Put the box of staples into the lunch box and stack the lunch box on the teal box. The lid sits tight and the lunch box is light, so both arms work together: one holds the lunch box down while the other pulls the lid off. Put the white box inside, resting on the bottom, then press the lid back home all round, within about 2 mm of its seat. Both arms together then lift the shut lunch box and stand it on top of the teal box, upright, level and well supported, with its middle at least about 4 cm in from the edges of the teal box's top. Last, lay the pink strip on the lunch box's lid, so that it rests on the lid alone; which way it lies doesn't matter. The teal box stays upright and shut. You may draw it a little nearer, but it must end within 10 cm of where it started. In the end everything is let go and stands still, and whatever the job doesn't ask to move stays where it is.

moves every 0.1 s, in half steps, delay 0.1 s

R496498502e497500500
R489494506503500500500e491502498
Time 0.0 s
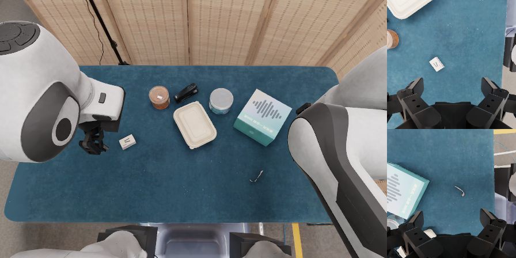C569 R567638294499600500492500400085e558553176 L442635301498600501493501400085e434554182

R478486513506502500500e483502496
R466482518510504498500e471504494
R455478522511504499500e463506491
R444478525514504499500e456508493
R437478530514504499500e449510495
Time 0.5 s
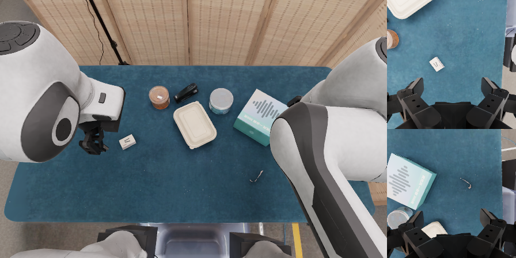C569 R558633298499600508490508401085e552554175 L442635301498600501493501400085e434554182

R429482531515504497500e440512496
R421488530514504499500e435516496
R417494529514506499500e430520498
R411504529513506498500e428522501
R409516529513506498500e425526504
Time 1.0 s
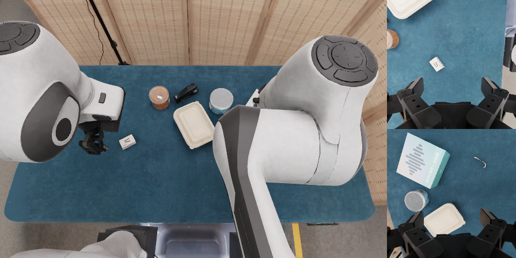C569 R537630306501598522486521403085e538558173 L442635301498600501493501400085e434554182

R408532527513506498500e424530506
R414544523510506498500e424534508
R416558520507506498500e426536512
R425566520506506500500e427538517
R433578516504508498500e431540519
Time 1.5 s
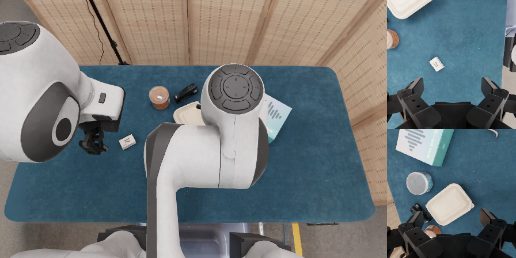C569 R514641312504595530482530406085e519566175 L442635301498600501493501400085e434554182

R441588510503508500500e436542519
R447594507501508498500e442540521
R459594504500508500500e446540522
R467594501498510499500e453538523
R476590498497508500500e458534522
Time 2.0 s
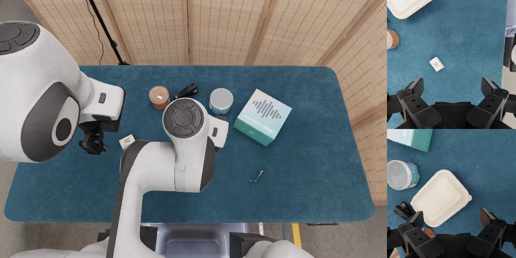C569 R500665312507595530475530408085e505576180 L442635301498600501493501400085e434554182

R481582494497508500500e467530519
R487570494499508502500e473526516
R492556493500506500500e478522513
R495542496500504500500e484516510
R496522499e491508508
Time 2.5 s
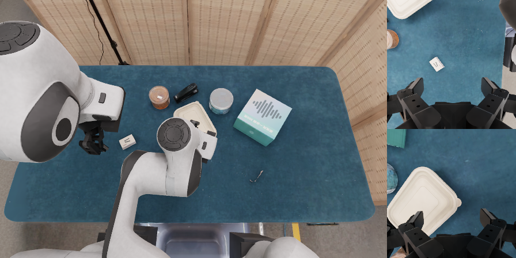C569 R497684310509596527469528409085e497582184 L442635301498600501493501400085e434554182

R497506503e495502506
hold
hold
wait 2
R499516502499500502460
R499532502499500502460
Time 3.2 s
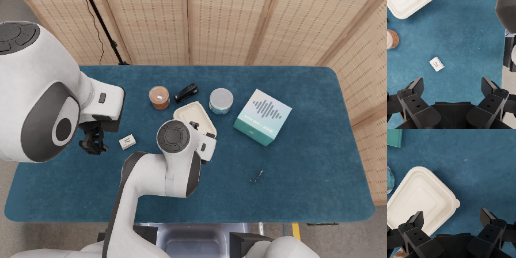C569 R497686310509596527468528409083e496583185 L442635301498600501493501400085e434554182

R500538503500500500460
R500532503500500500460
R499520502500500500465
R500514503500500500475
R499512502501500498485
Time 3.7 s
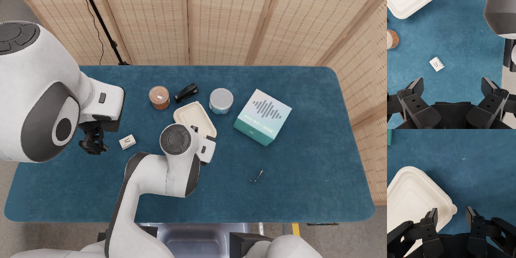C569 R497694310509596526468527409039e494585188 L442635301498600501493501400085e434554182

R499514502500500500494
R499514502
R500506503e501492511 Le500500500
R499506502
R498504499500500500472 L513522516497506492500
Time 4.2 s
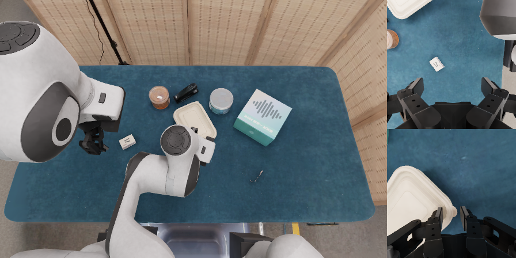C569 R497696311509596526468528409028e493586190 L442635301498600501493501400085e433553183

R502500501501500498472 L527542534493514486500
R503498503500500500475 L527548539493514486500
R502500501500500500485 L528542538493512486500
R500500500500500500487 L529538533493514483500
R498500499500500500487 L528544538493514483500
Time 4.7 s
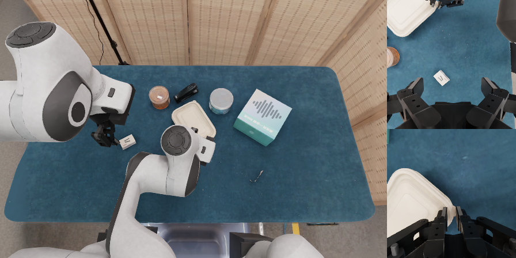C569 R497696311509596527468528410013e493585190 L448645309509599495482497402085e432548197

R498500499500500500487 L530548542493514483500
L531546540493516483500
L528542538493514483500
R505500494500494500490 L530546539493514483500
R510500488500488500490 L531546540492514482500
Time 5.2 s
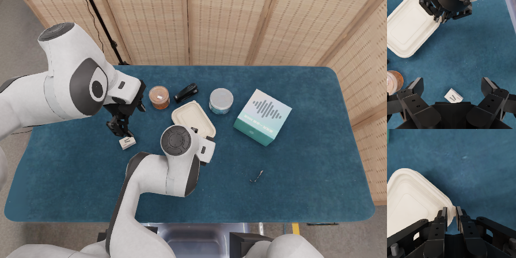C569 R497696311509596527469528409013e493585190 L456658318523596487468494405085e433545219

R513500485500486500490 L530544539493514483500
R513500485500486500490 L528544540493514483500
R513500488500486500490 L531544537493514483500
R513500488499488502490 L528544538492514485500
R513500488499488502490 L530546539492514485500
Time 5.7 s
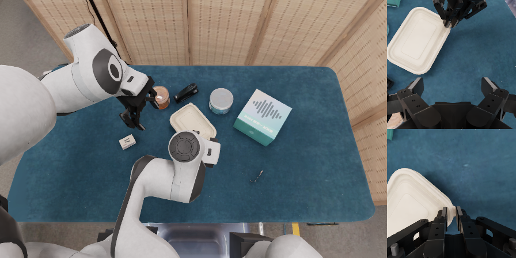C569 R500696308506596527481528406013e496581190 L463670328534591476455494411085e438548241

R513500488500486500490 L531544540492516482500
R513500488500488500490 L530542539493514483500
R513500488500488500490 L528544540493514483500
R512500489500486500490 L530544539493516483500
R513500491502486501490 L528544538493514483500
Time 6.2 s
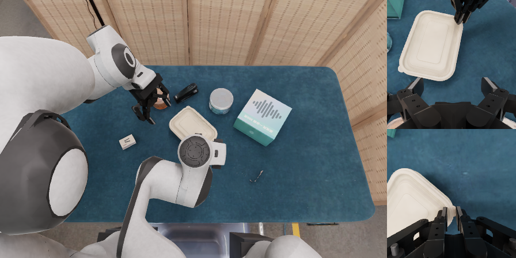C569 R503696305503596528492528404013e499578190 L471682337542584465442496419085e442558262

R515500489500486500490 L528546540493514483500
R515500489500486500490 L528542538492514482500
R511498491499488502490 L525538538492512485500
R507500495500494503490 L516526524495508490500
R503500497 L506504508
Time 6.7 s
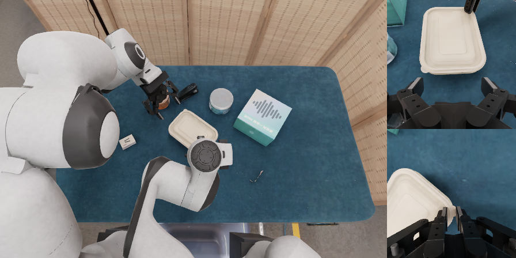C569 R506696303499596528503528404013e501574190 L477694346548575455432499426085e444572279

L501492498
R500500500501500498514
R502498501501500498509
R502498501500500500509
hold
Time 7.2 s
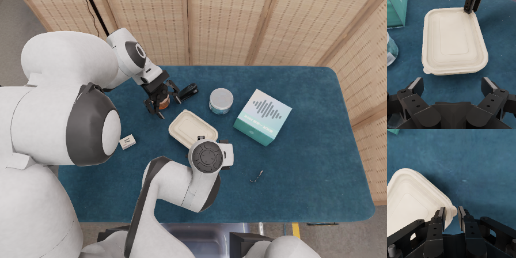C569 R506696303499596528503528404021e502574190 L478694346549574454432500427085e444573280

hold
hold
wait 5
R500484497500500500506
R500470497500500500506
R498466496
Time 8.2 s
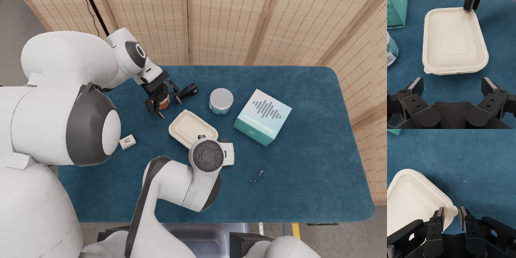C569 R506694303499596528504528404026e502573190 L478694347549574454432500427085e444573281

R498484496
R501488498
R501486498
R501482498
R500484497
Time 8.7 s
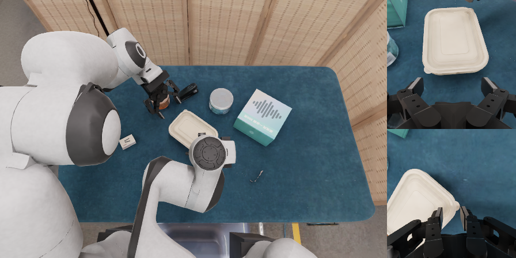C569 R506689303498596528503528404028e506571186 L478694347549574454432500427085e444573281

R501486498
R498484499
R498488499
R498492499
hold
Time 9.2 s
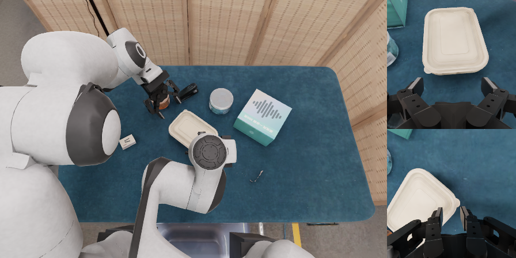C569 R506686302498596528503528404028e507571184 L478694347549574454432500427085e444573281

hold
hold
hold
hold
hold
hold
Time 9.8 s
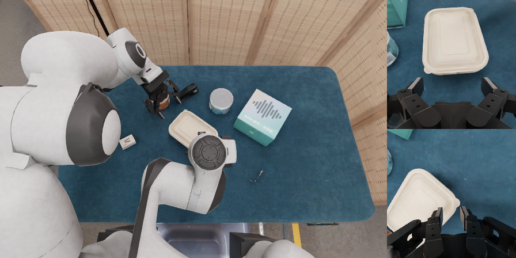C569 R506686302499596528503528404028e507571183 L478694347549574454432500427085e444573281

hold
L498524490500492500500
L496546478500486500500
L506560471500488500500
L520550477
L521524491
L513520491
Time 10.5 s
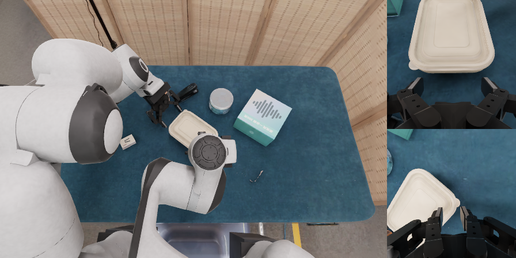C569 R506686302499596528503528404028e507571183 L480705342552574457437499423085e444575282

L509522489
L511520491
L512518492
L511512494
L509514492
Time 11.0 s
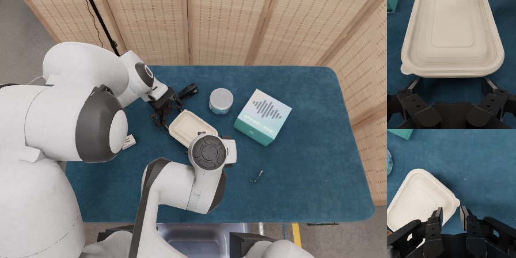C569 R506686302499596528503528404028e507571183 L482709340552574457437499423085e445576283

L507512495
L507506495
L508504494
L509504492
L509504492
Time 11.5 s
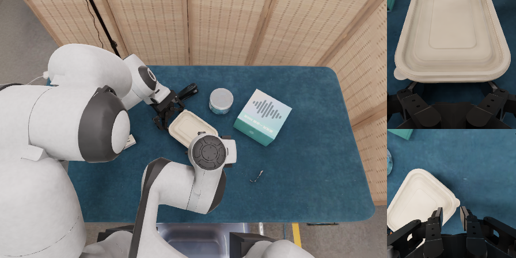C569 R506686302499596528503528404028e507571183 L484712338552574457437499423085e446577283

L509502492
L507500492
L504500495500500500485
L501500498500500500485
L501500498500500500487
